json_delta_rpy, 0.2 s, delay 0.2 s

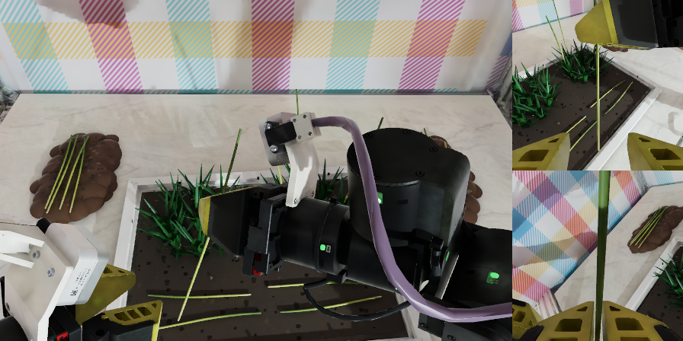R 214 39 270, 44 87 -22, 66 -48 -58, 3. L 133 101 248, 64 -66 -39, -68 -72 10, 38. Camera -30 -1 585, 68 -1 -73, -1 -100 0

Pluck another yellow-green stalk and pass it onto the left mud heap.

{"right": {"grip": 0.01}, "left": {"position": {"x": 17.4, "y": -17.6, "z": -10.3}, "rotation": {"roll": 0.2, "pitch": 0.0, "yaw": 0.3}, "grip": 0.43}}
